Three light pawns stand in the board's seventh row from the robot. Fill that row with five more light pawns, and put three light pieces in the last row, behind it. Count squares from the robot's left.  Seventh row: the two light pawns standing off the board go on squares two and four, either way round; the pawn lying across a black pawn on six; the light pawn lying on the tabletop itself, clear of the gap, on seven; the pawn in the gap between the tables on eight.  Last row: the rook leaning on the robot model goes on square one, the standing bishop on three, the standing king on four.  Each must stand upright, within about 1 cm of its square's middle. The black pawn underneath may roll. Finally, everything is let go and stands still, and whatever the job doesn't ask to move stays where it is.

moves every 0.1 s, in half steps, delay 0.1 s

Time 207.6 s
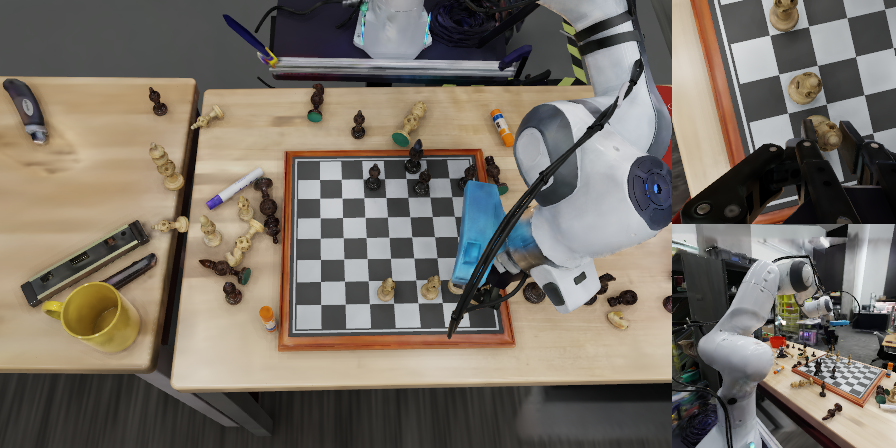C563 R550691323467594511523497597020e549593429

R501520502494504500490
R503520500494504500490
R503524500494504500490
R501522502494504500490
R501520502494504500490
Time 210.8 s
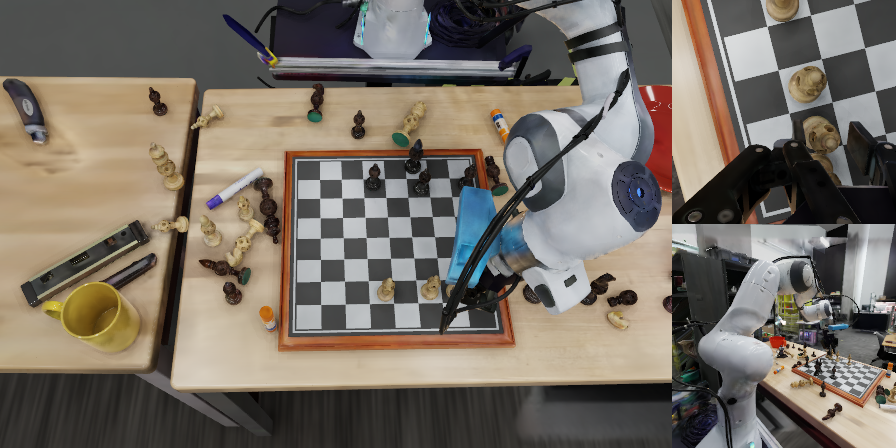C563 R550697324468594508524500597034e548593429

R502492499
R504482499
R512454498
R516428500
R527404511496492498518
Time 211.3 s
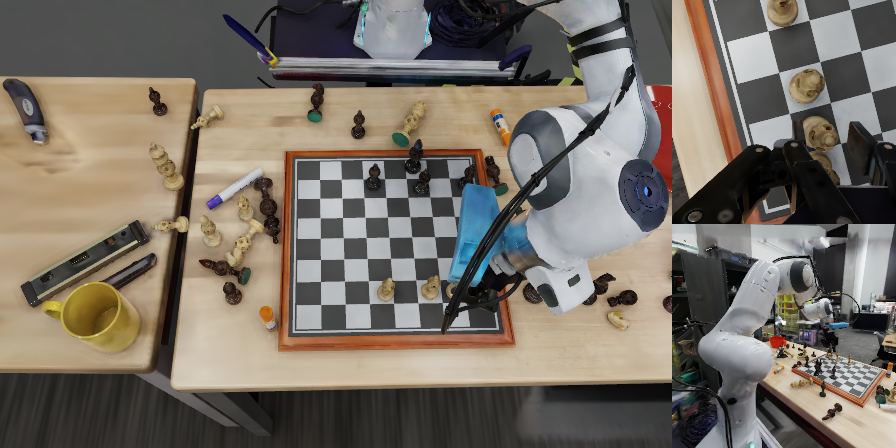C563 R550693323467594509525499597034e549592430

R538388523493488498518
R563406549487478498514
R580430573483470499505
R604474601480462501500
R618508618474458501500
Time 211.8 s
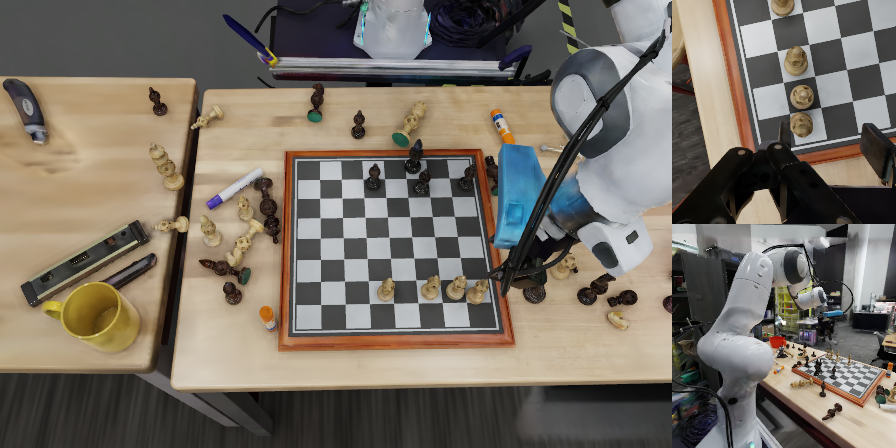C563 R561676326467595500516506598052e549585439

R625532630471458503500
R623542637470460505500
R622540638468460506500
R619536635468460506500
R613528627471462506500
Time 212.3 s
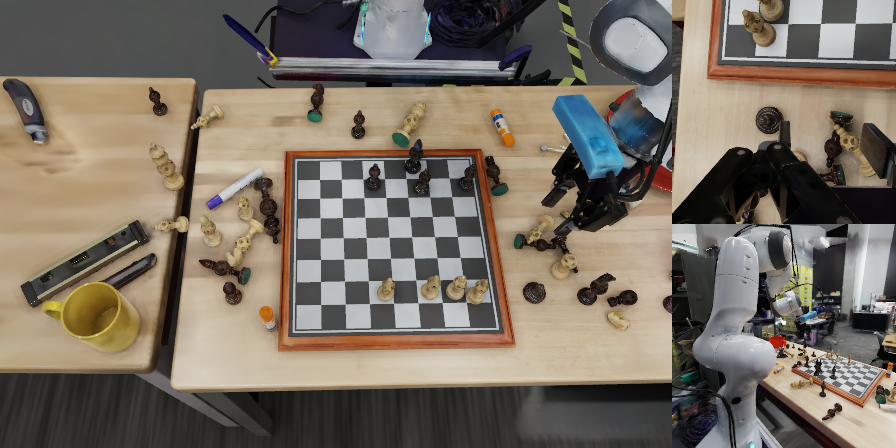C563 R587681345465590474489523597052e552575456

R606520620473464505500
R593514604477470504500
R585512591480474504500
R565516571487484500500
R553520557492490499500
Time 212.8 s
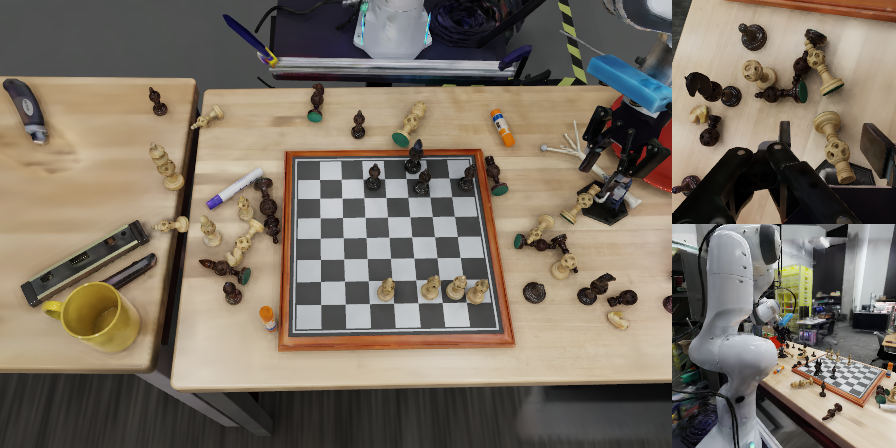C563 R609684364467582454468537587052e554572465

R528524536496494498500
R511526519
R501524510
R499520508
R501514507
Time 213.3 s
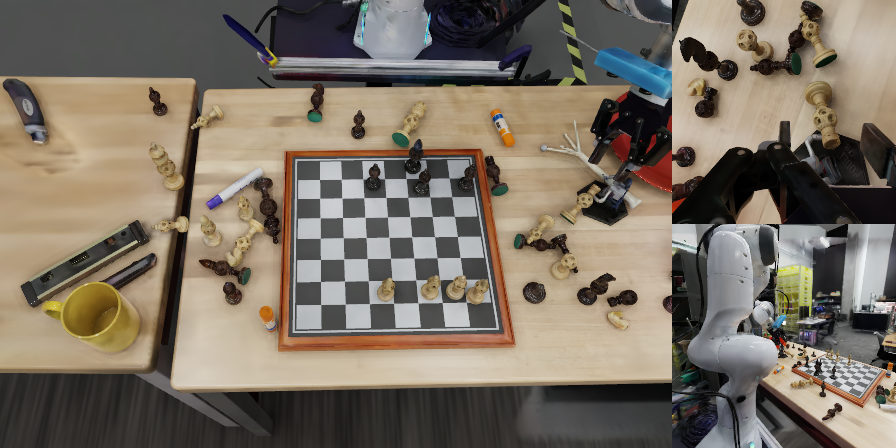C563 R614687369468581450465539585052e555572466

R501512507
R501510507
R501506504
R500504503
hold
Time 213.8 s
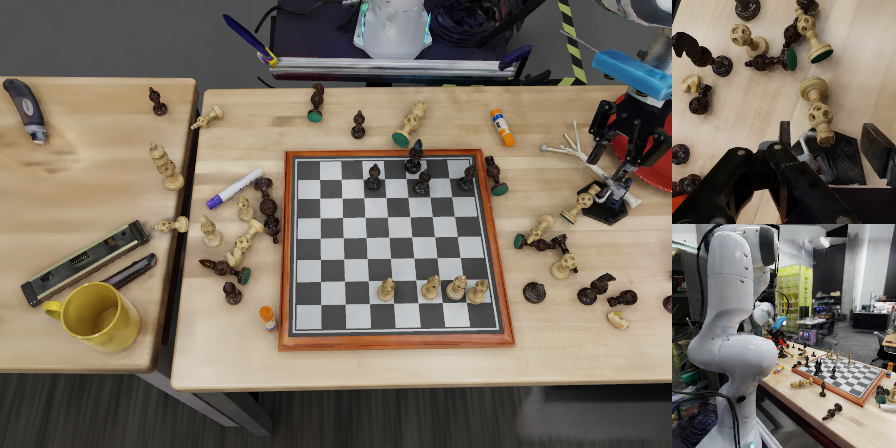C563 R614688370469581450465539585052e555572465

hold
hold
R500496500
R498496501
R498496501
R498496501
R498496501
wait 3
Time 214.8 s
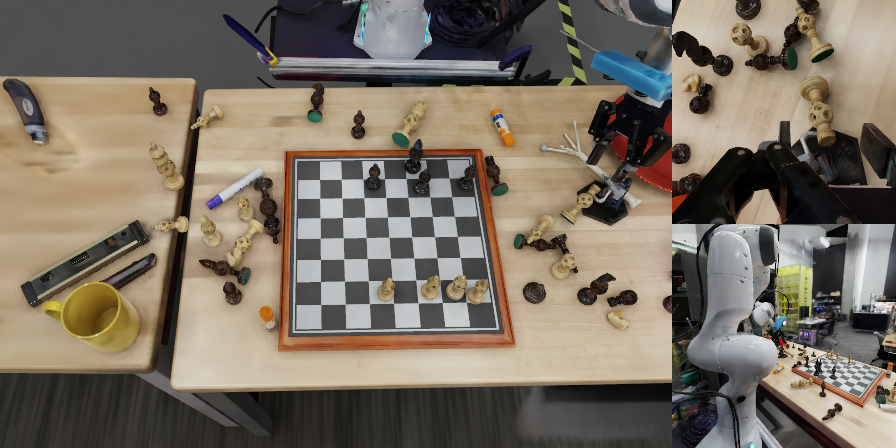C563 R614688369470581450465539585052e555572465

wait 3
R500508497
R499516496
R497536487
R497552481502502499500
R502552480
R502554477
